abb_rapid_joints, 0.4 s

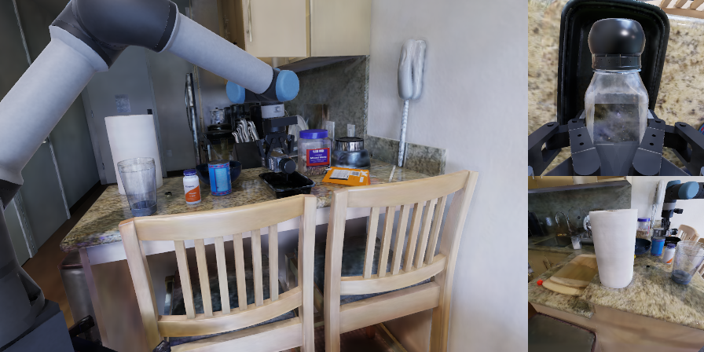R joints -205 -48 69 -113 -91 108, 739 -210 96, 1 -3 -100, -72 69 -3, 52. Camera -167 -549 320, 88 38 -27, 38 -92 -6
MoveAbsJ [-205.5,-47.7,69.2,-112.9,-91.3,108.4], vmax, fine, tool0;
g_MoveTo 52.2;

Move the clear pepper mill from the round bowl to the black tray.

MoveAbsJ [-208.2,-46.8,68.5,-112.0,-88.9,113.2], vmax, fine, tool0;
g_MoveTo 12.0;
